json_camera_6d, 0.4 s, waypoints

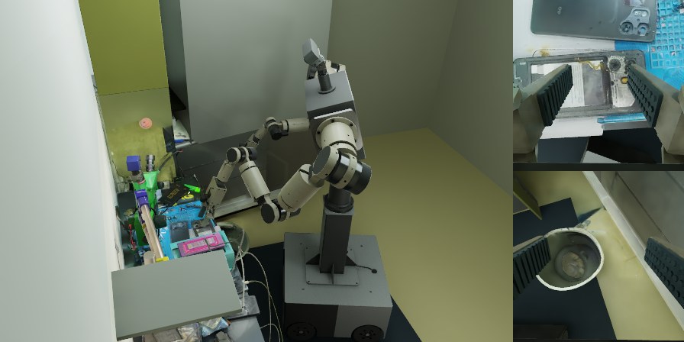R -111 -50 2550, -59 65 48, 5 -56 83, 76. L -217 194 1854, -42 81 40, -28 -54 79, 49. Base. Camera 1257, 0 -83 -56
{"right": {"position": [-0.111, -0.050, 2.550], "rotation": [-0.807, -0.512, -0.294, 0.052, -0.558, 0.828], "gripper": 0.076}, "left": {"position": [-0.217, 0.194, 1.854], "rotation": [-0.862, -0.219, -0.457, -0.283, -0.541, 0.792], "gripper": 0.049}, "base": [0.000, 0.000, 0.000]}

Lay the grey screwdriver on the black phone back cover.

{"right": {"position": [-0.111, -0.050, 2.550], "rotation": [-0.807, -0.512, -0.294, 0.052, -0.558, 0.828], "gripper": 0.076}, "left": {"position": [-0.236, 0.111, 1.959], "rotation": [-0.890, -0.430, -0.150, 0.131, -0.558, 0.819], "gripper": 0.041}, "base": [0.000, 0.000, 0.000]}
